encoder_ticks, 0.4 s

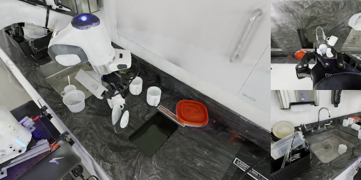R joints -7 -11 -35 -127 5 129 -45, 419 -351 404, 27 0 -96, 2 100 0, 61. Camera 102 -749 924, 51 49 -71, 70 -72 1
1969,1918,1647,603,2104,3516,1532,61

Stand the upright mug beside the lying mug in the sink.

1959,1855,1671,630,2045,3441,1582,32
